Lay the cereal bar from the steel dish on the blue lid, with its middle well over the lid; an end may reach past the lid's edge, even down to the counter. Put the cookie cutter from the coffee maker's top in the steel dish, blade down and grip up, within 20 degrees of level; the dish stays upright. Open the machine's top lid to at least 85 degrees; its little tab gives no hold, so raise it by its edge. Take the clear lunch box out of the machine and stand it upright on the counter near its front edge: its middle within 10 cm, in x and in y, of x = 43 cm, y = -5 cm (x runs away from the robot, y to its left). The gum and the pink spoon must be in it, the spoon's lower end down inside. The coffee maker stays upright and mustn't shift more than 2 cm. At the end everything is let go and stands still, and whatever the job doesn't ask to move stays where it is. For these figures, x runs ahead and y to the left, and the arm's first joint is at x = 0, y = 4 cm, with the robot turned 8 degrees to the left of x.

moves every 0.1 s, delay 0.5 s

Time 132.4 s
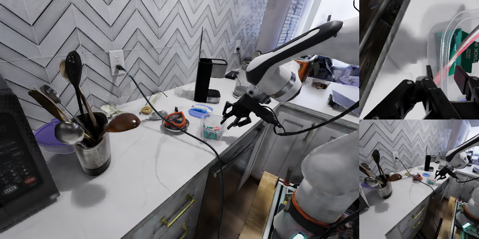C531 R561604416452587509416452523036e622490311

R500499498
R500499498
R500499498
R500499498
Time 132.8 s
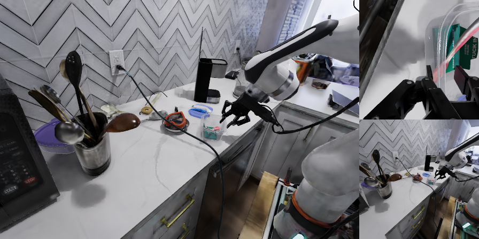C531 R561604418452587509416451523036e621489313

R500499498
R500499498
R500499498
R504493497
R507487497
R512477496
R517470495
R518460495499501500513
R517454495499502500513
R514455496499502499518
R513459496499502498509
R511469496498502498511
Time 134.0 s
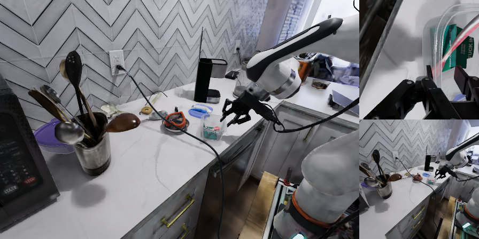C531 R561601417451587509416451522036e622490310

R510478497498502497500
R509489498497503497500
R509496499497503497500
R508500499497502497500
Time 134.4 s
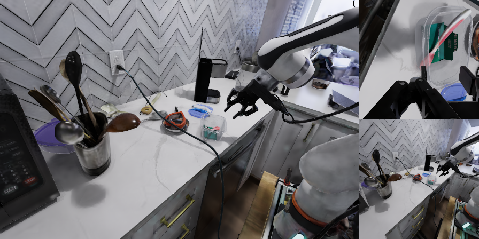C531 R564590417450586509417449521049e624493302

R508501499498502497500
R508501499498502497500
R508500499498502497500
R506500499498502497500
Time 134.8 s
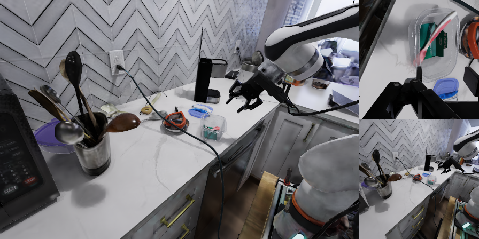C531 R565581416449585510417448521060e625495297

R504499500
hold
hold
hold
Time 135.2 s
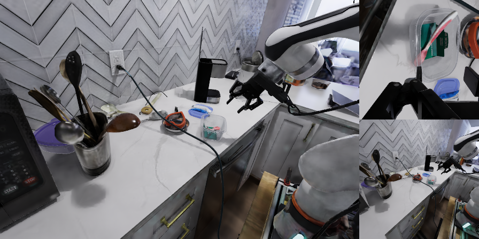C531 R565582416450586510417449522060e625495297

hold
hold
hold
hold
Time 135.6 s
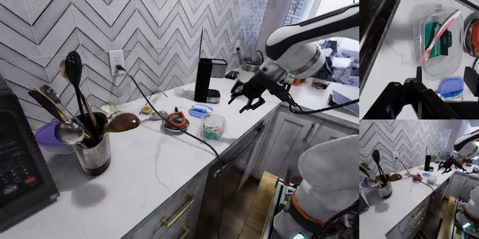C531 R567581416451587509416451524060e625495296

hold
hold
hold
hold
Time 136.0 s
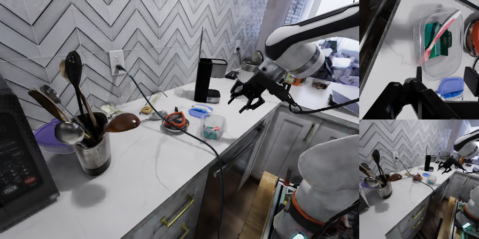C531 R567581416452587509416451524060e624495296

hold
hold
hold
hold
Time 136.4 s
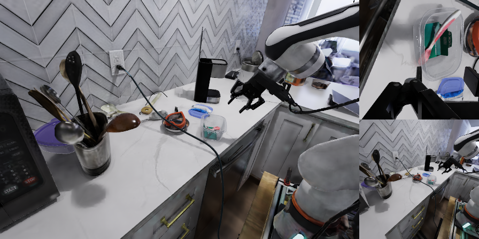C531 R567581416452587509416451524060e624495296

hold
hold
hold
hold
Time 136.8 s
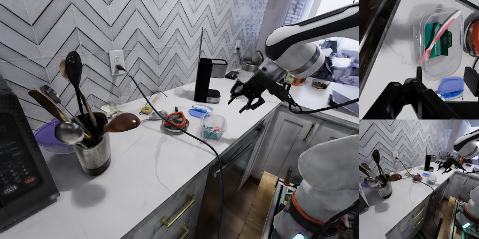C531 R567581416452587509416451524060e624495296

done
